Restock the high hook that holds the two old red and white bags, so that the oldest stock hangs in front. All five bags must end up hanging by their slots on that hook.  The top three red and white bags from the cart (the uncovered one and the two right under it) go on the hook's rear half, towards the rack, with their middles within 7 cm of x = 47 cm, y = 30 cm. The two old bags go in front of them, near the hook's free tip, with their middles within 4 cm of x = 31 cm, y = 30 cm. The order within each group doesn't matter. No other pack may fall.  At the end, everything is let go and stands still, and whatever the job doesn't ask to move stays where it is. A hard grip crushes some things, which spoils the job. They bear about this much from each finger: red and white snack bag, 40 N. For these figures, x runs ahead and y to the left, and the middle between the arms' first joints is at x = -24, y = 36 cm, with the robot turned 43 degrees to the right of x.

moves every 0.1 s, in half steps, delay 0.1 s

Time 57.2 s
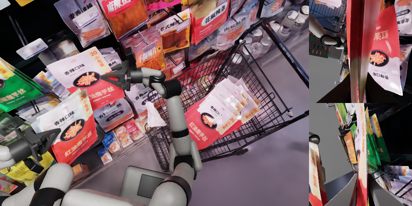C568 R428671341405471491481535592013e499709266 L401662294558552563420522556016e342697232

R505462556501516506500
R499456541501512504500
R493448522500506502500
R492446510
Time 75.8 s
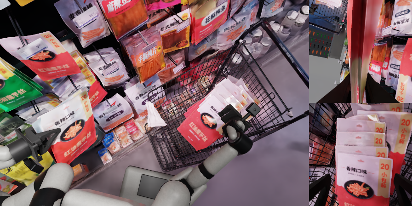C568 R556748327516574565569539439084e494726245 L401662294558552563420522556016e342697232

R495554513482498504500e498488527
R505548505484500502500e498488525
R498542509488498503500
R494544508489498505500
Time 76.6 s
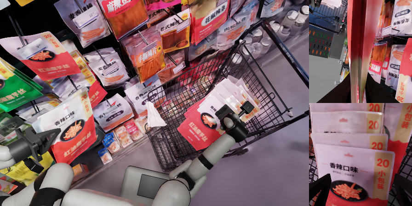C568 R554766329511586550568530433084e495722251 L401662294558552563420522556016e342697232

R508516498496498499500e499494513
R508514500496498499500e499492513
R503512503496500501500
R497514503497500503500
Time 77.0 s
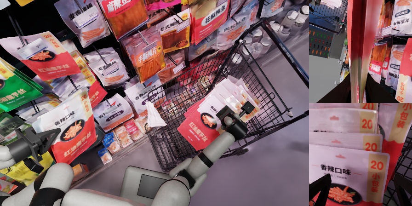C568 R556770328512588546568527432084e495721253 L401662294558552563420522556016e342697232

R500516500
R504508501
R506502501
R506498501
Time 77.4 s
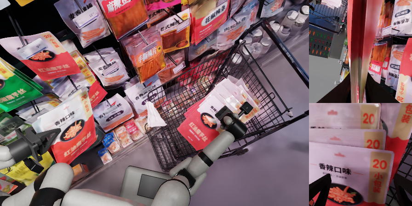C568 R555772329510589545568527432084e495721253 L401662294558552563420522556016e342697232

R506498501
R506498501
R506500501
R504500501
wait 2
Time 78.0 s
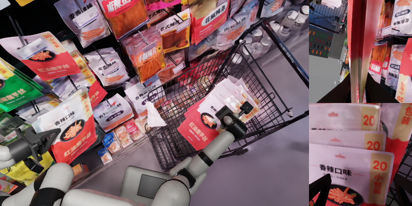C568 R555772329510589545568527432084e495721253 L401662294558552563420522556016e342697232

R502506500
R502510500
R502512500
R502512500
R502514500
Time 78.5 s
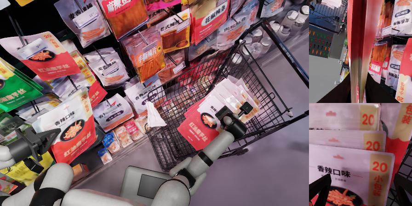C568 R555774329510589545568527431084e495721253 L401662294558552563420522556016e342697232

R502510502
R500512500
R500512500
R500512500
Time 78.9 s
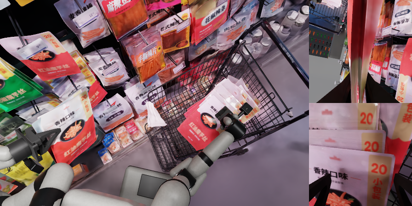C568 R555776329510588545567527431084e496721253 L401662294558552563420522556016e342697232

R502514500
R502514500
R502512498
R500512498
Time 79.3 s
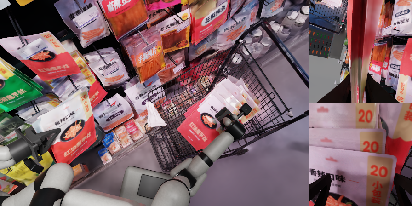C568 R555778329510588545567528431084e496721253 L401662294558552563420522556016e342697232

R500514498
R500514498
R502508498
hold
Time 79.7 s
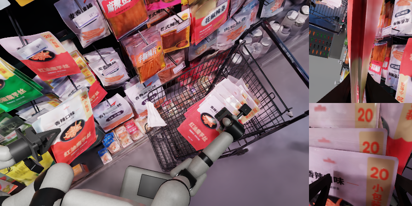C568 R556780330510588546567528431084e496721253 L401662294558552563420522556016e342697232

hold
hold
R498500500505494511494
R495496503510488524494
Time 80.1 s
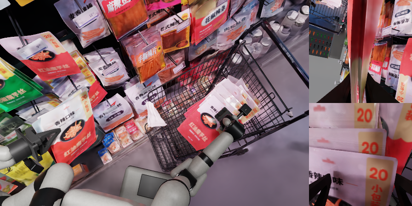C568 R555781330509588546568529432083e497721253 L401662294558552563420522556016e342697232

R496494501514486526488
R498486509521490520488
R499494504512494509488
R498502500505498503488
